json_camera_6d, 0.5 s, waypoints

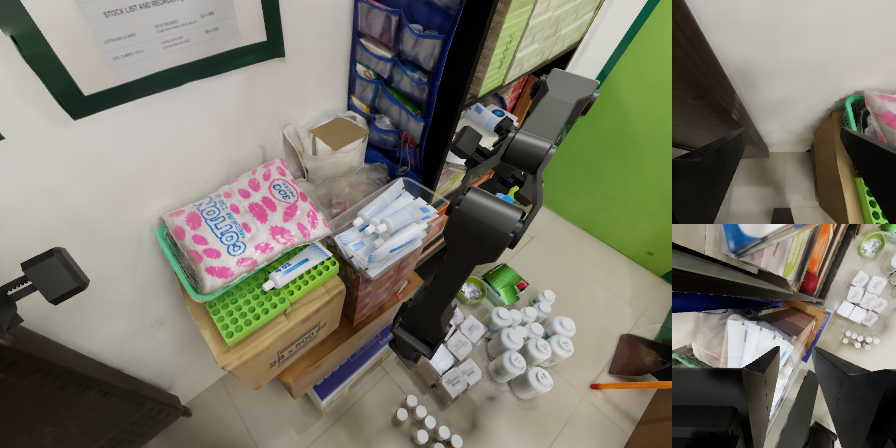R 284 -85 673, -26 35 90, 80 60 0, 29. L -429 96 431, -45 -6 89, 78 -50 37, 86. Camera 663, 0 -61 -79
{"right": {"position": [0.284, -0.085, 0.673], "rotation": [0.537, -0.720, 0.439, 0.802, 0.598, 0.000], "gripper": 0.029}, "left": {"position": [-0.429, 0.096, 0.431], "rotation": [-0.426, -0.863, -0.270, 0.783, -0.502, 0.368], "gripper": 0.086}}

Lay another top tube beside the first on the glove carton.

{"right": {"position": [0.113, -0.031, 0.652], "rotation": [0.746, -0.597, 0.295, 0.653, 0.571, -0.498], "gripper": 0.030}, "left": {"position": [-0.429, 0.096, 0.431], "rotation": [-0.426, -0.863, -0.272, 0.783, -0.502, 0.367], "gripper": 0.086}}
